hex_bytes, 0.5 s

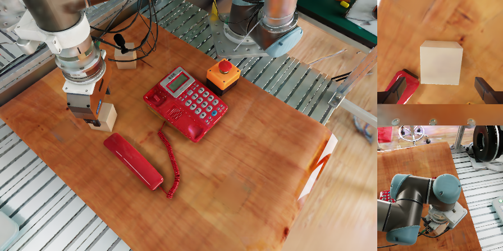R -213 570 373, 0 100 0, 11 0 99, 93. Camera 653, 3 87 49, 100 -3 0

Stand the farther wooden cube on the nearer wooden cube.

7E87FD7FB7FF8087F521D
